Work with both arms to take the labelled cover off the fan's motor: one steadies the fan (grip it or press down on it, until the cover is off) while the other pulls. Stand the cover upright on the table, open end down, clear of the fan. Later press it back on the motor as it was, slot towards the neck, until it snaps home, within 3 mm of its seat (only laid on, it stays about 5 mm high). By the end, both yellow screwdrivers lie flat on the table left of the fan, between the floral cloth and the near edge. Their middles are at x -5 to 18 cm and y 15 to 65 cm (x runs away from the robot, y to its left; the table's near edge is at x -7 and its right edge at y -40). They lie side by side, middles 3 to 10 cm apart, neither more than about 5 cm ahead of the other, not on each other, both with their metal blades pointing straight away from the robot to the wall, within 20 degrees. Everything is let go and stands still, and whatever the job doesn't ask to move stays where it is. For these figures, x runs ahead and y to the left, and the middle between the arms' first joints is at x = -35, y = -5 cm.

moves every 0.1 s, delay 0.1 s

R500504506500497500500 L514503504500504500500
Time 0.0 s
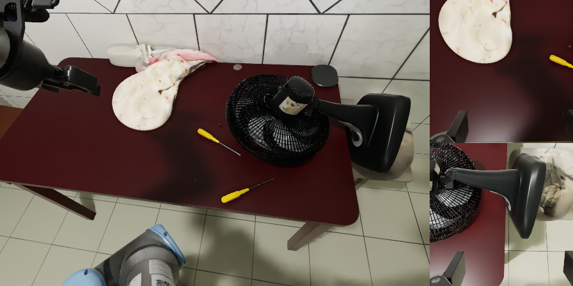C557 R601586319506587549599501487087 L423586343506588547599502484088

R499508511501493500500 L527505508500508500500
R498519525502485501500 L551510516501515500500
R497526535502480502500 L564513520501518499500
R497533543502476502500 L575515523501521499500
R496533543502475502500 L573515523500521499500
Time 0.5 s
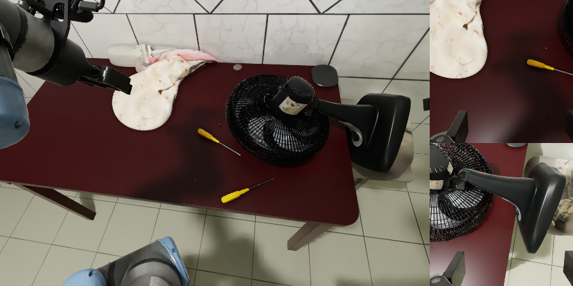C557 R601593328495586551600502506087 L442590349515587546594502466088

R496534544503474502500 L574515523500521500500
R496533544503474502500 L574515523500521500500
R497533544503474502500 L574514522501521499500
R497532544503474502500 L573515523501521499500
R497532544503474502500 L574514523501522499500
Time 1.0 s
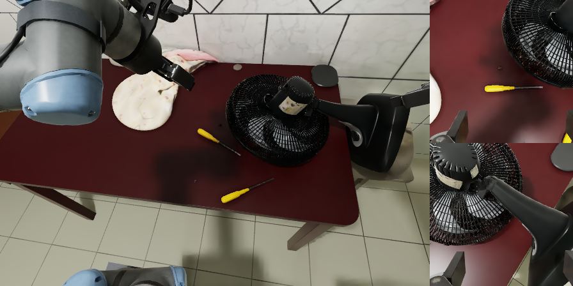C557 R599608348471583548589504546087 L476596359530587540578502437088

R496532544503475502500 L575514523501522500500
R497532544503475502500 L575514522501522500500
R497532543503475502500 L574515522500521499500
R495534541503474502500 L574515523500521499500
R491536539503473502500 L574514523501521499500
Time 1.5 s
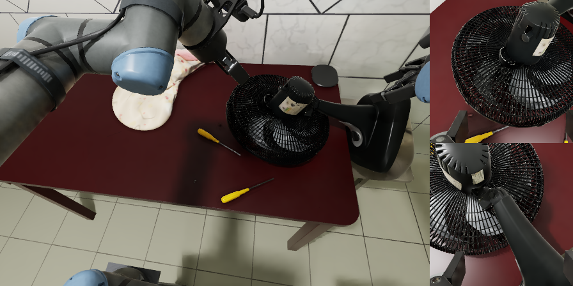C557 R597623367452580536563504577087 L509603369542586528552502415088

R485540533503473502500 L574518522501522500500
R480541529503473502500 L573521522501522500500
R477538520503477502500 L565531521500521500500
R478533517502480501500 L559539520501520499500
R484523509501486501500 L541535515500515499500
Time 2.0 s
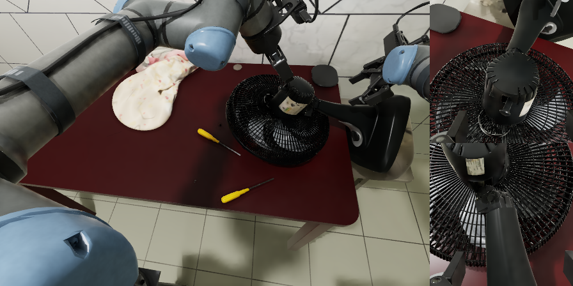C557 R590640380438577517528501596087 L541612378550586514521503402088

R489516507501490501500 L529525511501511499500
R495507503501496501500 L512511506500505500500
R498503502 L506506503
hold
L501502500
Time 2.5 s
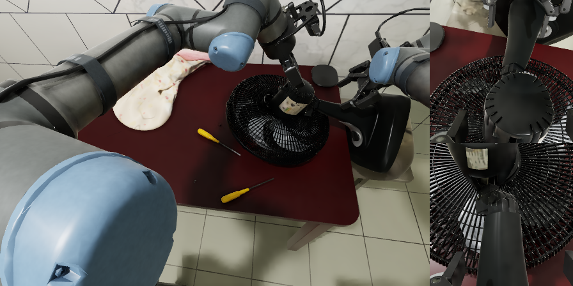C557 R586646383436576511517500598087 L550620382552585508509504400088

L501502500
hold
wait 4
R493505499500500500487 L503511499
R485510498500501500487 L507523497
R479515498500501500488 L508530497500501500500
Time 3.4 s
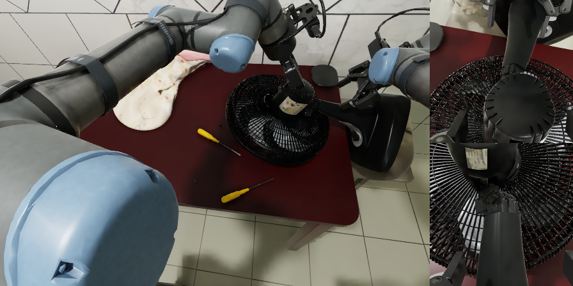C557 R585646383436576511517500598081 L551623382552585508509504400088

R480516498 L507528498
R484514500 L506524500
R488514500 L506522500
R493509501 L503513501
R497505500 L501506500
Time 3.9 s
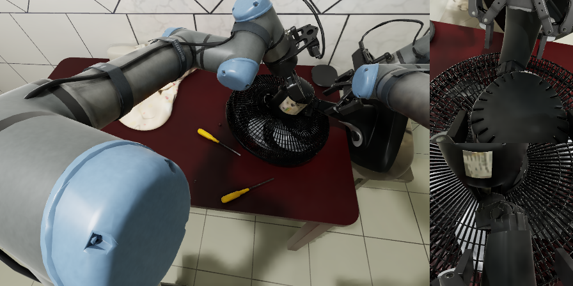C557 R578652382436576512518500598074 L554634382552585507508504400088

hold
hold
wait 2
R500501499499500500460
R500500499499500500460
R500500500500500500460
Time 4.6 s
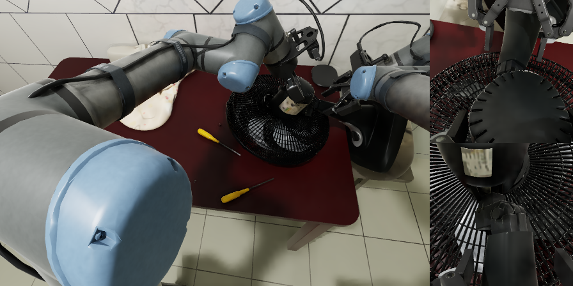C557 R578653382436576511518500598065 L555635382552585507508504400088

R501499501500500500460
R501499501501500500460
R501499500500500500460
R501499500500500500460
hold
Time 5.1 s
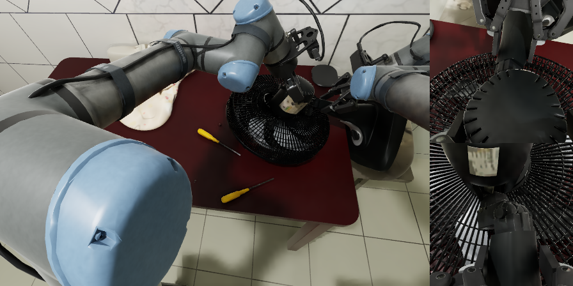C557 R578653382436576512518500598049 L555635382552585507508504400088

hold
hold
hold
L499499501500500500460
L499499501500500500460
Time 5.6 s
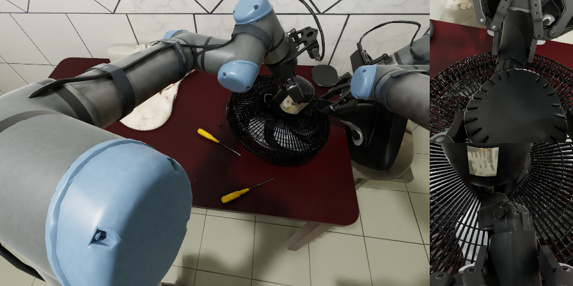C557 R578653382436576511518501598049 L555635382552585507508504400087

L499499502500500500460
L499499502500500500460
L499498502500500500460
L499498501500500500460
L500495501
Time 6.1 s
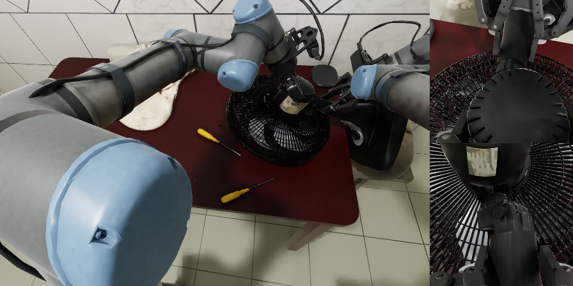C557 R578653382436576511518501598049 L554634382552585507508503400082

L501492501
L504482501
L507473501
L510460500
L511452499
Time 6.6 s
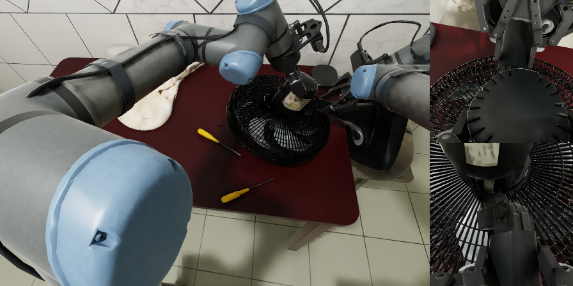C557 R578653382436576511518501598049 L556629382551586506508503400082

L512446499
L512447499
L509456500
L507467499
L503483499
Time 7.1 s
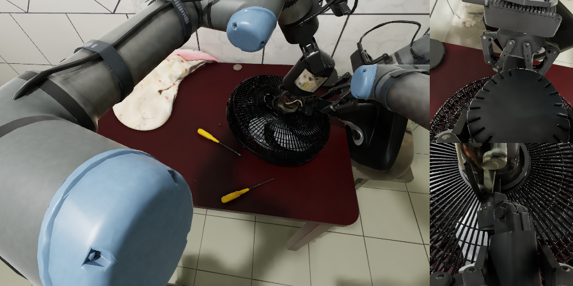C557 R578653382436576511518501598049 L561610382552585507508503400082

L501491499
L499497500
L499497500
L500496500
L500496500
L500497500
L499498500
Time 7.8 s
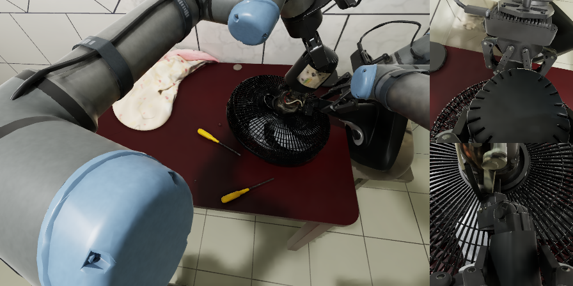C557 R578653382436576511518501598049 L561607382552585507508503400082

hold
hold
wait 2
L488494507
L477488513500499498490
L455481525500498497490
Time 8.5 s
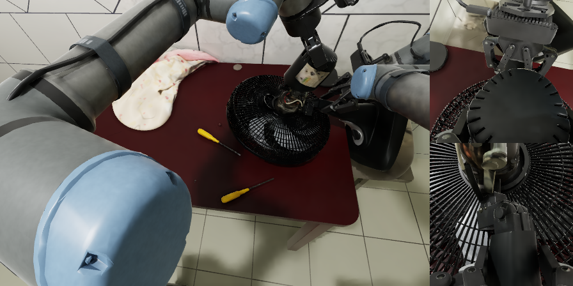C557 R578653382436576511518501598049 L559606383552585507508504400082

L443479531500497496490
L432490537500497496490
L433500537500497495490
L432512537500497495490
L433516537500497496490
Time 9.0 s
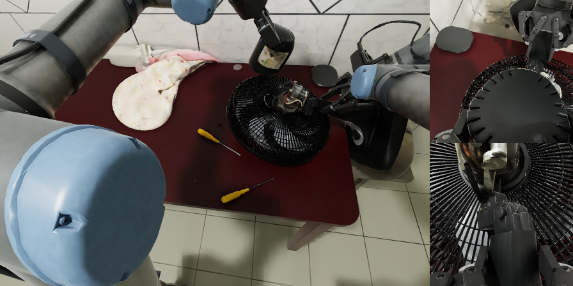C557 R578653382436576511518501598049 L532601398557582510512503401082

L434522536500497496490
L435525536500497496490
L441540534499496495490
L446551532499496495490
L459565524499496495490
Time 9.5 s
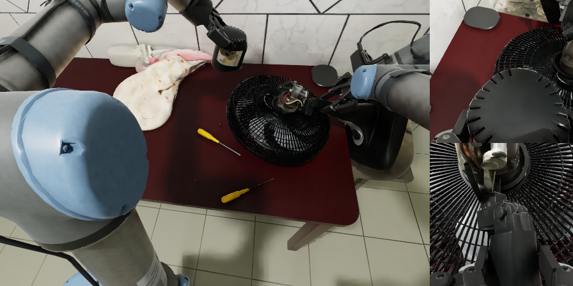C557 R578653382436576511518501598049 L503612414562577514518503402082

L467571519499497495490
L480579511499497495490
L486582508499497495490
L493583505499497496490
L494581504499497496490
